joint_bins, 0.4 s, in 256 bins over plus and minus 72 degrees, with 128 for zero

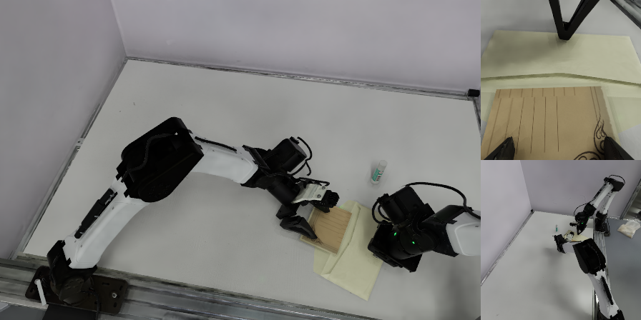R joints 40 81 32 -24 -1 62, 192 -235 20, 20 18 -96, 34 91 25, 0. L joints -51 139 92 -5 46 41, 250 -98 19, -29 -77 -57, -94 34 2, 77. Camera -215 9 863, 59 10 -80, 16 -99 0

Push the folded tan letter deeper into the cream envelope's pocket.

128 128 128 128 128 128 0 130 127 126 127 129 131 217
